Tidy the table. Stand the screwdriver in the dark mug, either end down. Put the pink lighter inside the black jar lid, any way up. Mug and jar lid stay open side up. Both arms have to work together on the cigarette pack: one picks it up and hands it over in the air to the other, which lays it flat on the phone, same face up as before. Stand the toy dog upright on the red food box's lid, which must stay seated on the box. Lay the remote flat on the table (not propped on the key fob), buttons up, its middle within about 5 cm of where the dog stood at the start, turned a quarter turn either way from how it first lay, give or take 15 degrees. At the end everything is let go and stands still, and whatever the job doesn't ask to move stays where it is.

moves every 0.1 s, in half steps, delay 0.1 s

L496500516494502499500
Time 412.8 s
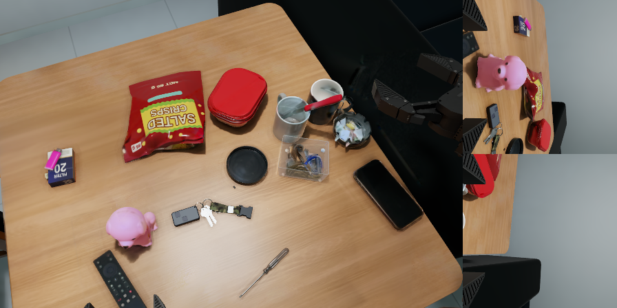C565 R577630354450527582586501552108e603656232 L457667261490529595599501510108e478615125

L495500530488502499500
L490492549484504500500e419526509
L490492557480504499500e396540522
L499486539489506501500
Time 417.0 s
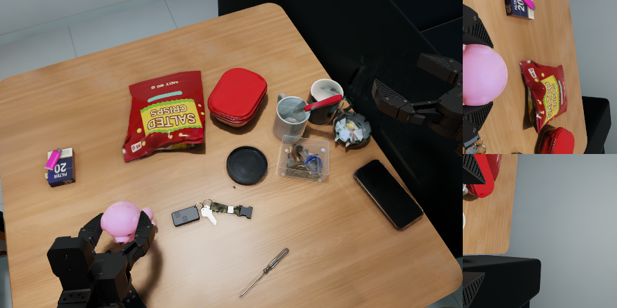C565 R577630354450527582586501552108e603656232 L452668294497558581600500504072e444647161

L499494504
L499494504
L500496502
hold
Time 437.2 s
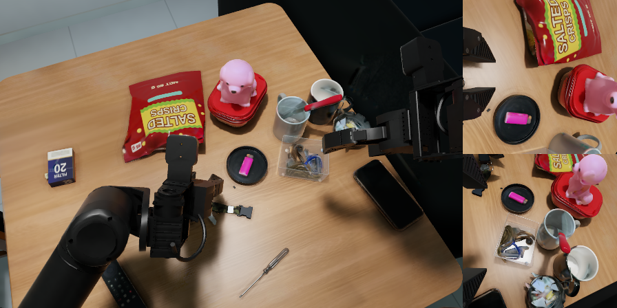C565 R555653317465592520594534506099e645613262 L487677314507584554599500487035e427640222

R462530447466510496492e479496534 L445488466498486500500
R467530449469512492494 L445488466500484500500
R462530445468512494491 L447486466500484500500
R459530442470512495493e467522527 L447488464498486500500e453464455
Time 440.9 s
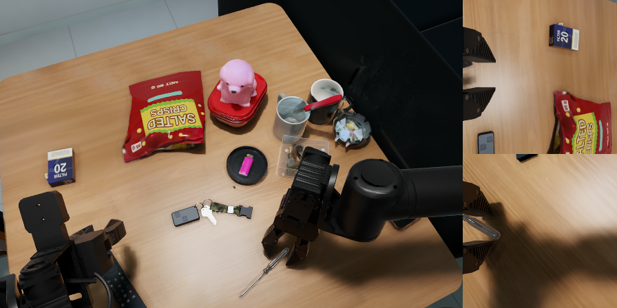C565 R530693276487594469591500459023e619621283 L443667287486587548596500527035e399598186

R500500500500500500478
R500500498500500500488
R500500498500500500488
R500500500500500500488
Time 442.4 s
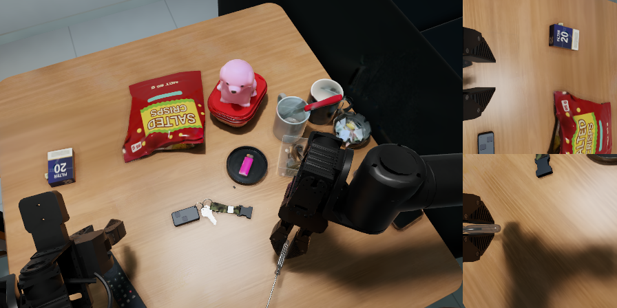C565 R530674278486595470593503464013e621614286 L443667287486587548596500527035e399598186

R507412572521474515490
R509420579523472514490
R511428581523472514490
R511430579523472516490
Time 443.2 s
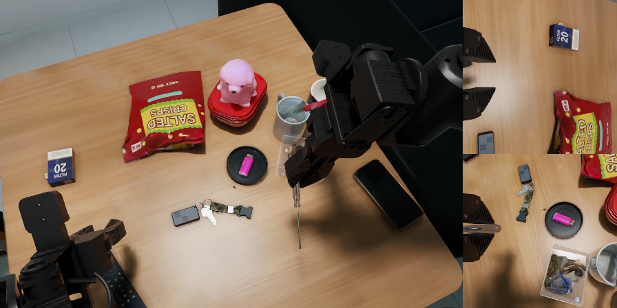C565 R534646306474596492596527510013e629598287 L443667287486587548596500527035e399598186

R515444572525474516490
R519446573525476516490
R521450571525476515490e516464496
R522450569527476515490e514462495
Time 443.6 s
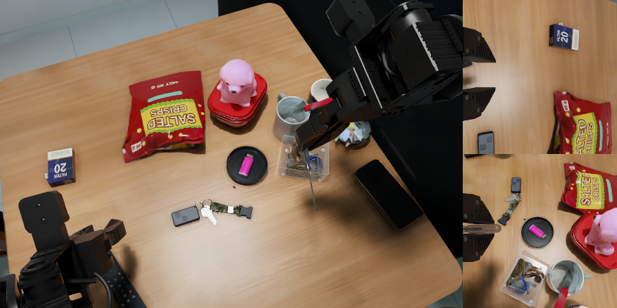C565 R537635319463593502587534534013e631594286 L443667287486587548596500527035e399598186

R526454568527478515490
R525456566527478515490
R525458566527478515490
R525460564527478517490
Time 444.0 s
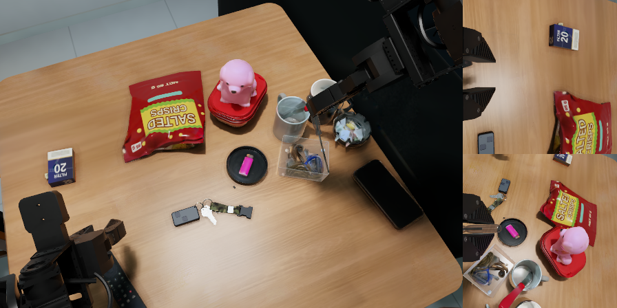C565 R541627332452587512575534556013e633590286 L443667287486587548596500527035e399598186

R526464560527480517490
R525466558527480517490
R524470553527478517490
R524472551526478519490e502536490
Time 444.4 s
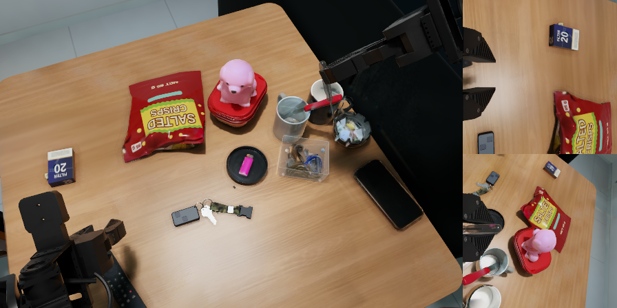C565 R547621344440577520561529574013e634593285 L443667287486587548596500527035e399598186

R523472549526480521490e526526471
R532472553533478518490
R539472559536476519490e565494438
R543476558538472520490e566486432
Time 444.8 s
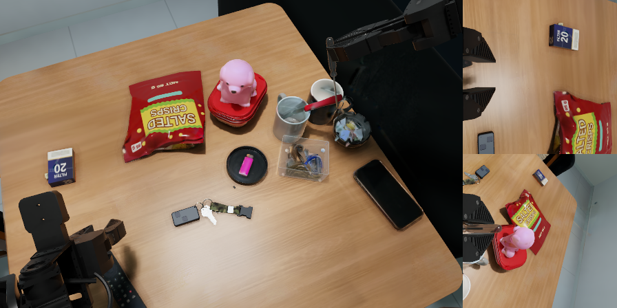C565 R549615354427564524549524584012e638597280 L443667287486587548596500527035e399598186

R551492554539470516490e557488438
R546514546532474514490e536502455
R540542545523482514490
R536558546523484514490
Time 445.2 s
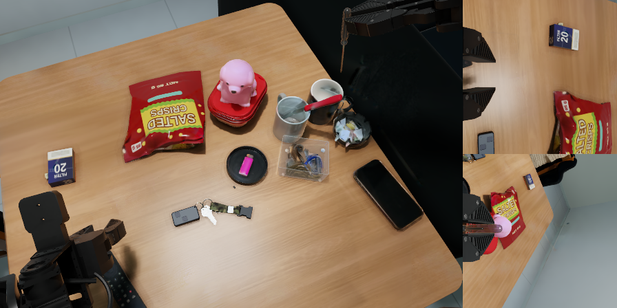C565 R556613364415547523529505596012e645597272 L443667287486587548596500527035e399598186

R526550529513490507490
R512558511
R501562504
R503578505500500502490
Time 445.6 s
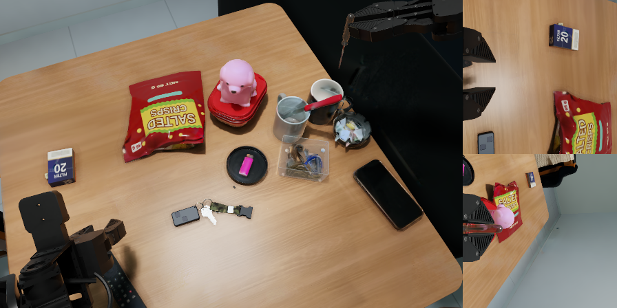C565 R560624368412543522524500597012e645602270 L443667287486587548596500527035e399598186

R500580502
R500582500
R498580500
R496580501e480546497
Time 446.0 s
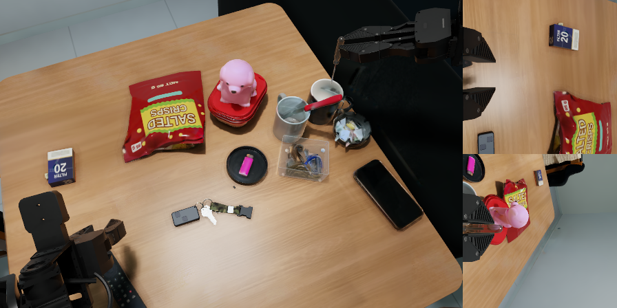C565 R560639369412542522524500597012e643608270 L443667287486587548596500527035e399598186

R494578500e478548499
R492568500
R496542501
R496536501
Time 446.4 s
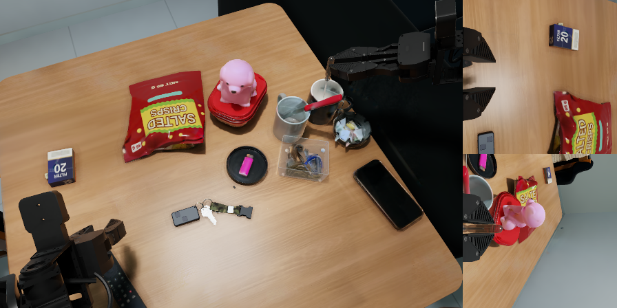C565 R558652369412542522524500597012e639615269 L443667287486587548596500527035e399598186

R496536501
R494538500
R496530499
R498524500
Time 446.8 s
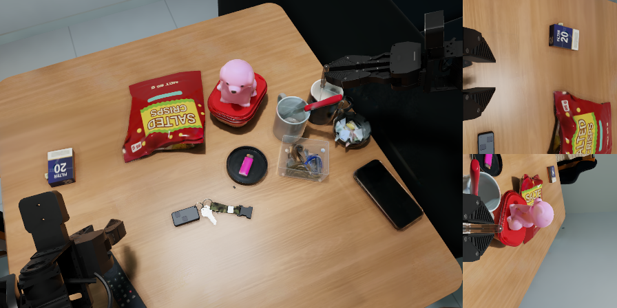C565 R558658369412542522524500597012e637618270 L443667287486587548596500527035e399598186

R498520500
R496518499
R498516500
R498516500
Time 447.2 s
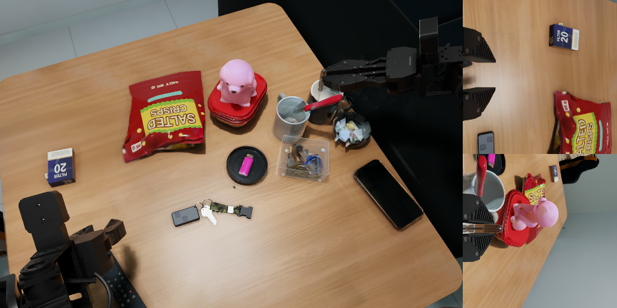C565 R557661369412542522524500597012e636620270 L443667287486587548596500527035e399598186

R498518500
R498512500
R498506500
hold
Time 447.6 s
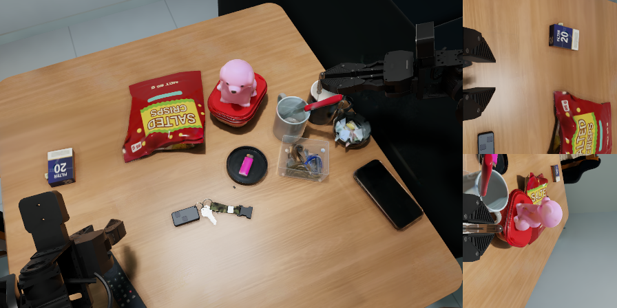C565 R557663369412542522525500597012e635621270 L443667287486587548596500527035e399598186

hold
R500502500500500500519 L503506488500494500500
R500502500500500500519 L505512479498490500500
R500502500500500500516 L511524464495488497500
R500502500500500500507 L513528458497486497500
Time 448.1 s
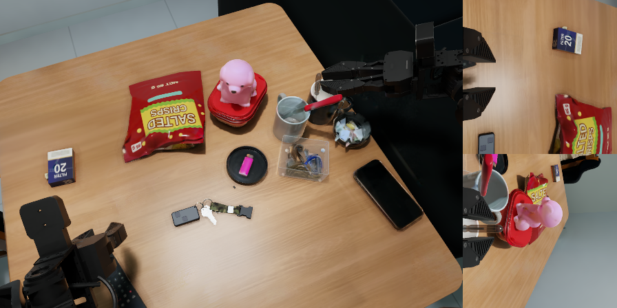C565 R557663369412542522525500597028e636620270 L444668284484587547594499533035e399597185

R513490497 L514530452494486499507
R527480492 L516532450492488498507
R546468491500500498500 L514528454495486497511
R552464488 L514528452497486497508
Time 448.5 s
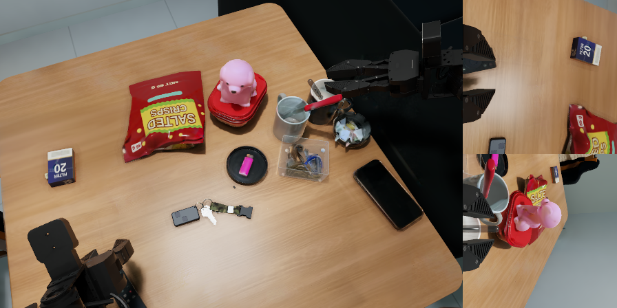C565 R561660368412542522524501597030e638618268 L446673275480588543590499543042e399596184

R556462489500500494500 L514530452494486499513
R555464487500500492500 L516532450492486498510e507532489
R554462489500500492500 L517530455495484497516
R555464487498500491500 L518530453495484495512
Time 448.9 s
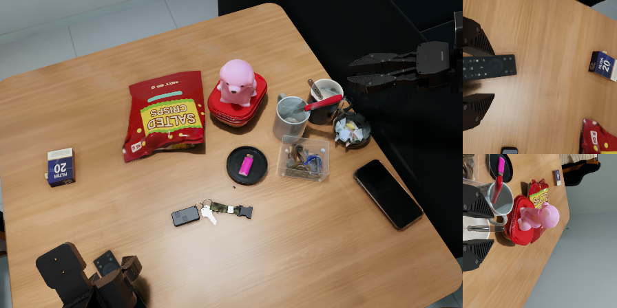C565 R572652366414546521524500597030e645610265 L447679267476589538585501553056e400600182

R555462487497500489500 L518530453495486495519
R555462487497500489500 L516530452495486497514
R550466488498500491500 L512520470497492497509
R544474490498500491500 L509510488
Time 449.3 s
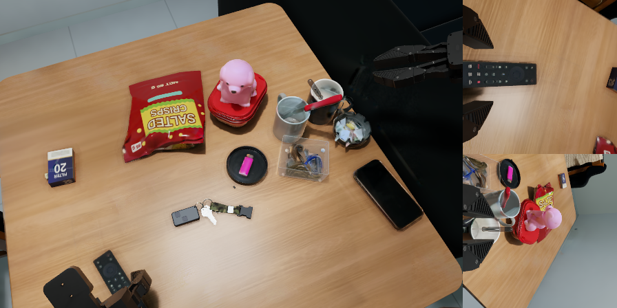C565 R583645363417551520524501597030e650600263 L450684259475591534580500560074e401605180

R533478492500500494500
R517486496
R516490496499500496500
R517488496
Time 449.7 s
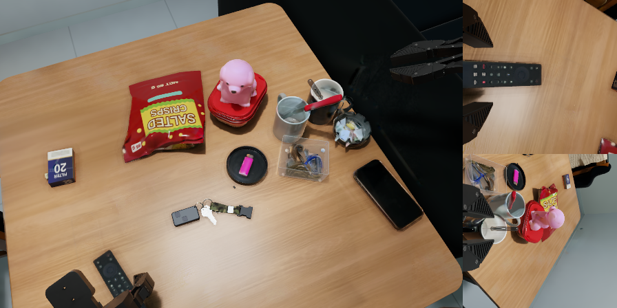C565 R587643362418554520524501597030e652593262 L450684259475591534580500560074e401605180

R517486496
R516490496499500496500
R515492498
R513488497
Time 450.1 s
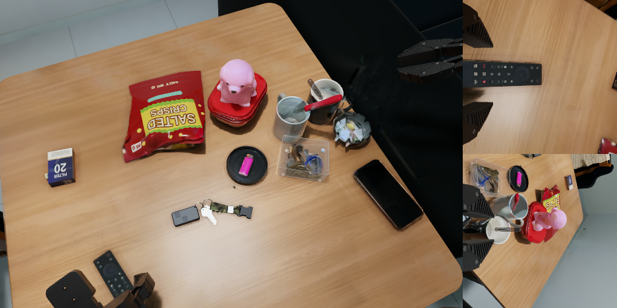C565 R590640361420556520524500597030e653589261 L450684259475591534580500560074e402605180

R511490497
R513494499501500496500
R508498500
hold
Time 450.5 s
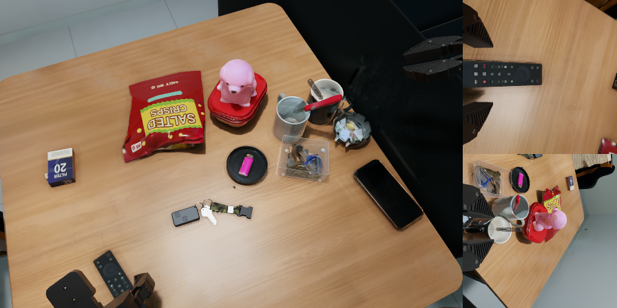C565 R592639361420557520524500597030e653587261 L450684259475591534580500560074e402606180

hold
hold
L495518503
L492534506
L490540508
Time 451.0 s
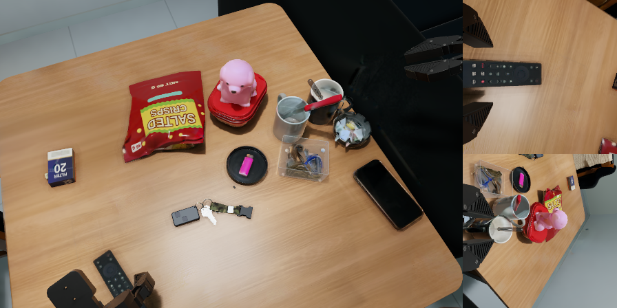C565 R592639361420557520524500597030e653586261 L449687260475590534580500560074e402607179

L492538506500498500500
L494528507
L497520503
L498510501500500500460
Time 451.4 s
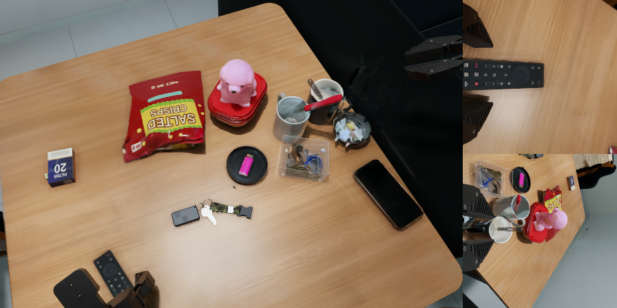C565 R592639361420557520524500597030e653586261 L448693261474591534580500561074e404612178

L500502502500500500460
L501500502500500500460
L500500502500500500476
L500500500500500500483
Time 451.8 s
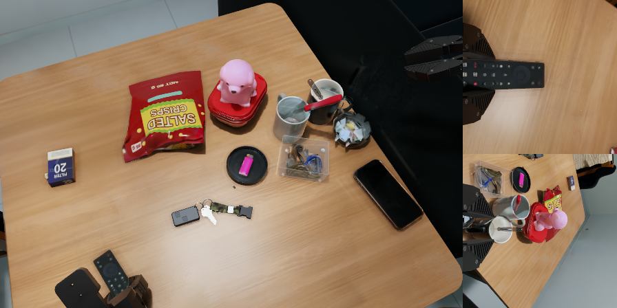C565 R592639361420557520524500597030e653586261 L448693261474591534580500561042e404612178

L498500500500500500483
L500500500500500500483
L500470500
L500440500
L500448508
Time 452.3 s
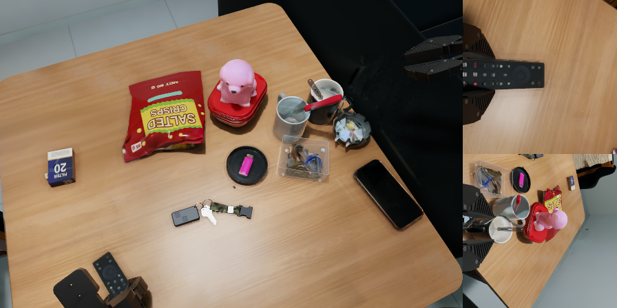C565 R592639361420557520524500597030e653586261 L448688260474591532579501561042e403610179

L500478506
hold
hold
hold
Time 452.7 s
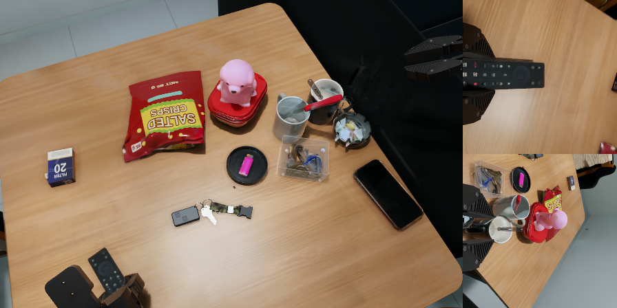C565 R592639361420557520524500597030e653586261 L448686261474591534580500560042e401605180

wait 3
L500500508500510500490
L498500516500520500490
L494500523500530502490
L493498527501534502490
L491498529501536502490
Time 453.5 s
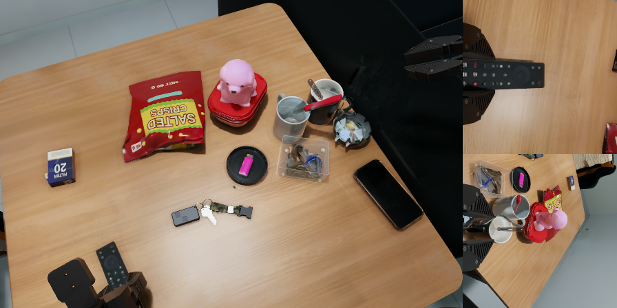C565 R592639361420557520524500597030e653586261 L449686264482591538590499543042e400597182

L491498529500538502490
L488498530500536502490
L488498530501536502490
L491498529501536502490
